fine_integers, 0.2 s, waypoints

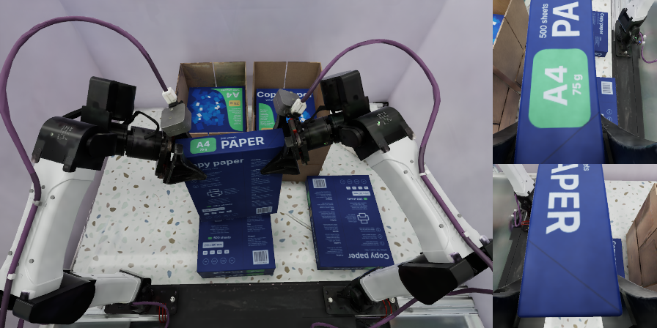R 232 -26 376, -12 95 -27, 99 12 -5, 48. L 218 99 383, 9 -91 -41, -99 -12 5, 48. Camera -80 -1 851, 54 1 -84, 0 -100 -2
23227,-2648,37580,-13274,-14399,-9522,4809,21786,9944,38296,16332,-14061,10036,4810

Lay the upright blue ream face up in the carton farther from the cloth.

22298,-2942,43182,-12169,-14723,-10756,617,20695,9742,43917,15337,-14430,11791,626
